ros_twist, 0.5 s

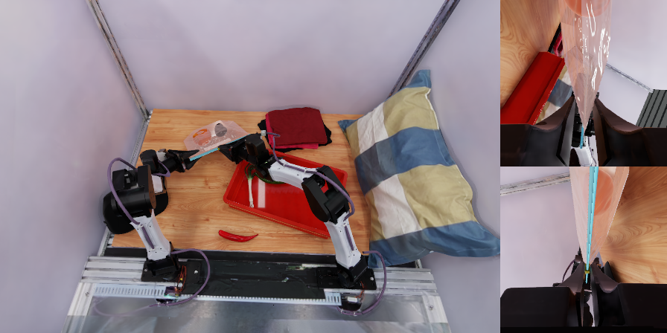R 448 155 143, 65 67 -35, -28 -21 -94, 6. L 428 262 123, 75 -62 -21, 43 23 87, 22. Camera -166 32 995, 53 1 -85, 3 -100 1

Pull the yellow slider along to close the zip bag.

right_twist: {linear: {x: -0.046, y: 0.082, z: 0.001}, angular: {x: 0.01, y: 0.00, z: 0.00}}
right_gripper: {position: 0.000}
left_twist: {linear: {x: 0.000, y: -0.004, z: 0.001}, angular: {x: 0.02, y: -0.02, z: 0.00}}
left_gripper: {position: 0.000}
